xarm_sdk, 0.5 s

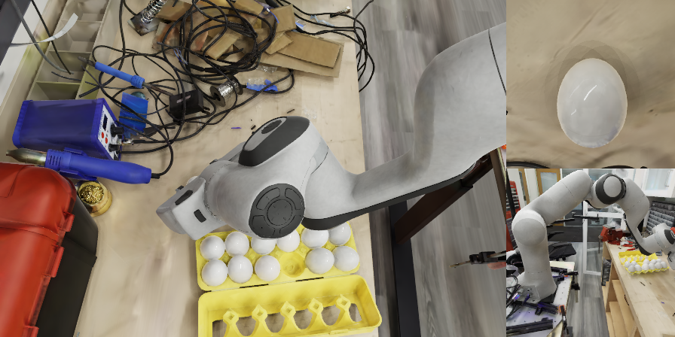R 779 81 91, 48 -47 -74, 69 72 -1, 66. Camera 666 364 711, 2 -45 -89, -100 -6 1
arm.set_servo_cartesian([778.7, 81.0, 91.0, -179.4, 42.2, 136.5])
arm.set_gripper_position(723)

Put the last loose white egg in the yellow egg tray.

arm.set_servo_cartesian([778.7, 81.8, 42.3, -179.9, 41.9, 135.9])
arm.set_gripper_position(735)
